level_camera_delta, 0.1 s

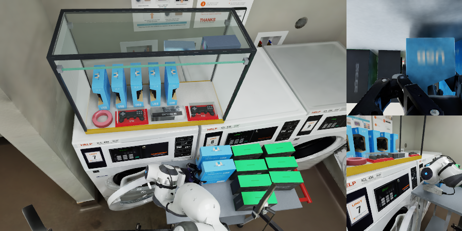R 247 1166 423, 90 42 11, -13 2 99, 55. Camera 1028, 5 81 58, 100 -7 0

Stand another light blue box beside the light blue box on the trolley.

R506491507502502497460
